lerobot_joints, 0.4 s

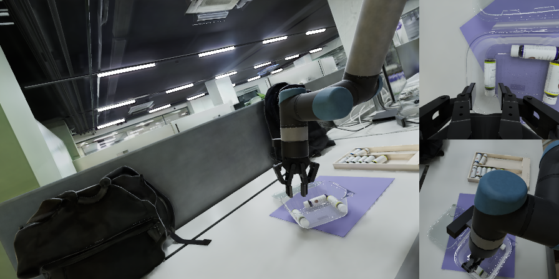R joints -193 -74 129 -151 -74 20, 499 95 98, 16 25 -95, -51 -80 -30, 32. Camera 65 562 384, 86 -50 -7, -49 -79 -37
{"j1.pos": -192.9, "j2.pos": -73.9, "j3.pos": 129.2, "j4.pos": -151.2, "j5.pos": -73.7, "j6.pos": 20.4, "grip.pos": 38}

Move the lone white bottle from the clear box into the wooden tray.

{"j1.pos": -191.6, "j2.pos": -66.2, "j3.pos": 129.4, "j4.pos": -159.4, "j5.pos": -73.9, "j6.pos": 21.8, "grip.pos": 38}
